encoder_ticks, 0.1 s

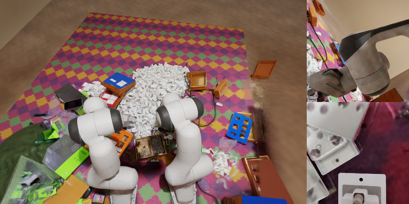R joints 11 23 2 -150 112 176 -6, 335 -178 21, 13 12 -98, -72 -67 -17, 42. L joints -9 13 23 -140 -69 81 144, 391 85 238, -18 -98 -11, -55 1 83, 73. Camera -188 -7 1265, 56 -4 -82, -9 -100 -1
2179,2308,2072,341,3324,4048,1982,42,1945,2197,2305,459,1268,2969,3683,73

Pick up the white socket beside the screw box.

2184,2317,2065,349,3335,4046,1969,43,1945,2197,2305,459,1268,2969,3683,73
